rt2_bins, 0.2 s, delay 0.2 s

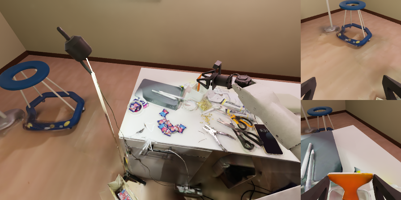R 504 -642 151, 93 19 -31, 19 -98 -1, 59. L 440 249 87, 93 0 -36, -1 -100 -2, 89. Base. Head -40 48. Camera 185 8 697, 51 -43 -74, -64 -76 0

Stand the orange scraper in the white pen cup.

0 130 128 122 128 127 128 101 128 128 128 128 128 128 2 128 128 128 128 128
